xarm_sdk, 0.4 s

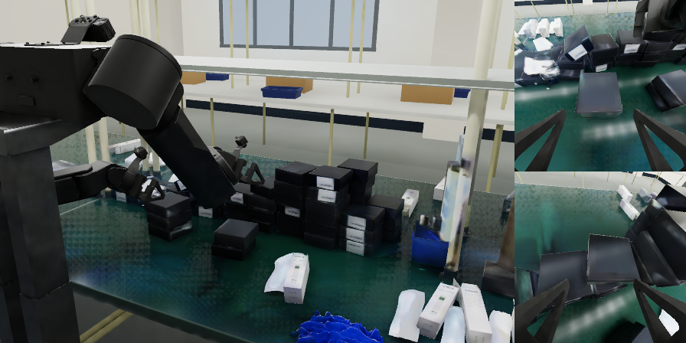R 615 -55 160, 72 -39 -58, -35 -92 19, 98. L 386 157 156, 81 -11 -57, -14 -99 0, 99. Camera -549 -744 627, 83 47 -31, 50 -87 0
right.set_servo_cartesian([615.0, -54.6, 160.1, 161.8, -52.4, -6.0])
right.set_gripper_position(835)
left.set_servo_cartesian([385.9, 156.9, 155.6, -179.5, -55.2, -8.6])
left.set_gripper_position(841)

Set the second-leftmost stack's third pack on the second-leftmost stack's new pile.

right.set_servo_cartesian([620.1, -61.4, 173.7, 161.9, -53.9, -5.9])
right.set_gripper_position(849)
left.set_servo_cartesian([386.4, 149.0, 166.0, -178.7, -55.0, -9.8])
left.set_gripper_position(850)
